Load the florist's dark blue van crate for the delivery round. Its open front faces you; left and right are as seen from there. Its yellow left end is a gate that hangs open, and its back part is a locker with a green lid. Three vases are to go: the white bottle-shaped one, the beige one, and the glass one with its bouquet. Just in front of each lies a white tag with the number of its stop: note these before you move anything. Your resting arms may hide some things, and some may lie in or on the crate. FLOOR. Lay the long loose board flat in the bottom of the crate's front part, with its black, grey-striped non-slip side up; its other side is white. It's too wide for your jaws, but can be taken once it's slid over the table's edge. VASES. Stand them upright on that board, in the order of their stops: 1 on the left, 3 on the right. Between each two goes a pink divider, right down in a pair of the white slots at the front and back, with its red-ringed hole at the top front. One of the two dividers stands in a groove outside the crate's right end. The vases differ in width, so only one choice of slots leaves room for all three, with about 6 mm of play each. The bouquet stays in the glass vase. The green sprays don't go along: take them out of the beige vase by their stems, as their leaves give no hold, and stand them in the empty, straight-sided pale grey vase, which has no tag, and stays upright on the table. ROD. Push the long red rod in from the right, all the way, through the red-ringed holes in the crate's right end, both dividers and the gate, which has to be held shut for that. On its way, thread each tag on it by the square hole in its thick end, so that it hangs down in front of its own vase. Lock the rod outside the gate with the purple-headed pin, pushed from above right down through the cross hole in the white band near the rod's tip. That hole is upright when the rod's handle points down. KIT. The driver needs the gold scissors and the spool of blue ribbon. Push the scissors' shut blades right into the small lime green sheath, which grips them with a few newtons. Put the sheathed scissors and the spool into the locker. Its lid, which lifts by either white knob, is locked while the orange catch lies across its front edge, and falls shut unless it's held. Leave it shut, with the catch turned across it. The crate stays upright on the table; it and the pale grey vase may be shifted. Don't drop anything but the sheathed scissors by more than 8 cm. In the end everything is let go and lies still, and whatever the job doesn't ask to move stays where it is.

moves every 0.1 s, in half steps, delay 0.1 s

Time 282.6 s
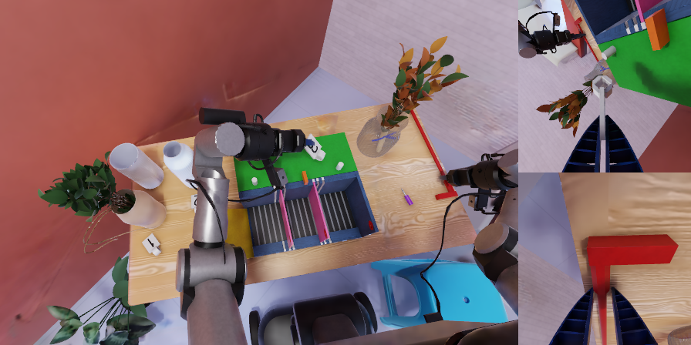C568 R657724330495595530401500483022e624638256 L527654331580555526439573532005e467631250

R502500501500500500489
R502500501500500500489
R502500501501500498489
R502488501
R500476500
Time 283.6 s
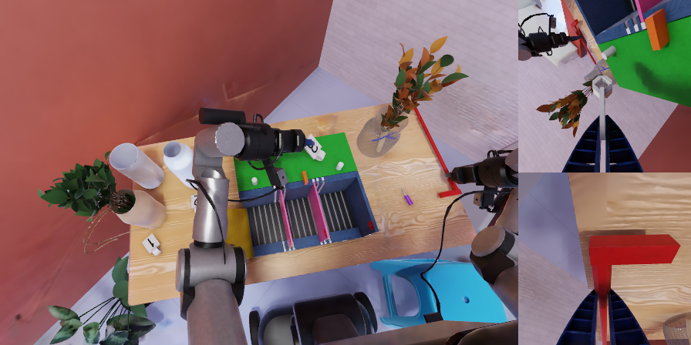C568 R657718330494595531401500483011e623640254 L527654331580555526439573532005e467631250

R502478501
R502492501
hold
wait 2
R504500495e505500497
R515500486502494501490e514500490
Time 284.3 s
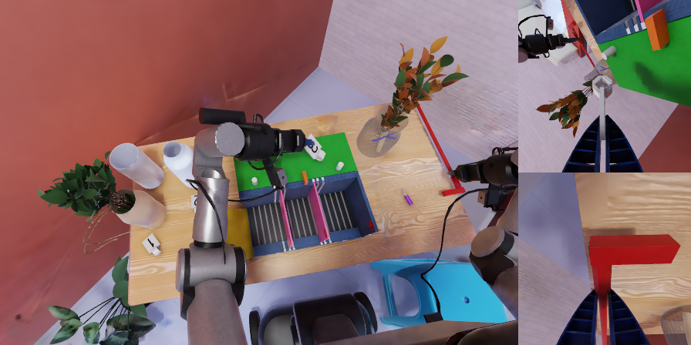C568 R657714330495595531401500483011e624640253 L527654331580555526439573532005e467631250

R533496475504486499490e527500479
R551494463507482498490e540498466
R563490452509478497490e549496457
R572482443513476493490e554494448
R579472441516472490490e556490440
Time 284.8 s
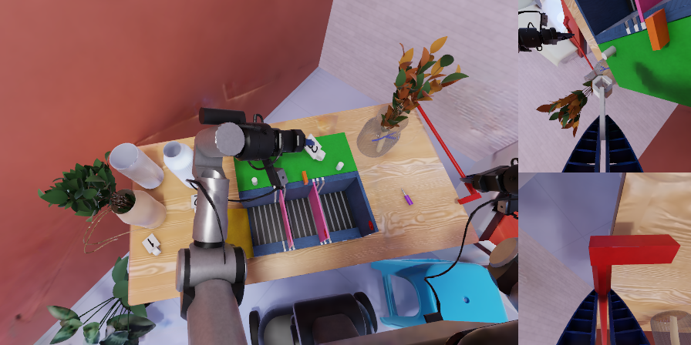C568 R665712325490593536405502469011e631640248 L527654331580555526439573532005e467631250

R582460439516470488490e559482439
R581450441517470486490e557474438
R574444443518468483490e552472439
R567440447519468481490e547468441
R560436456518470483490e541466448
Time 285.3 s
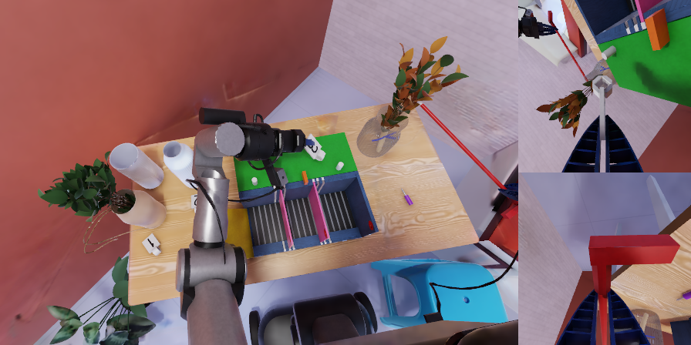C568 R685699310487586549422522441011e646634232 L527654331580555526439573532005e467631250

R551438463516474482490e534466458
R537448469511480485490e526472464
R524460478508484488490e519478472
R514474488506490494490e511484485
R508492494e504494495
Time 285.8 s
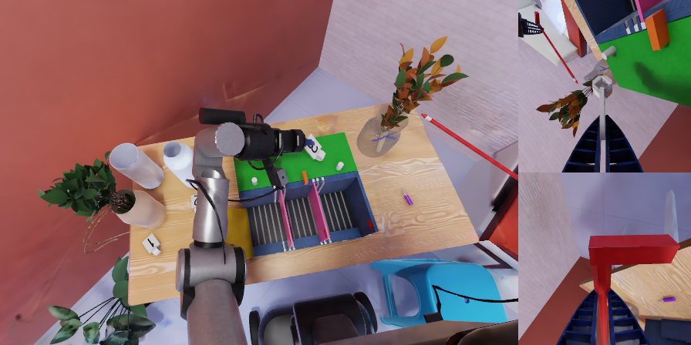C568 R694686303487581557440539431011e653627222 L527654331580555526439573532005e467631250

R503498497
hold
hold
hold
R496500501500496500490e502498501
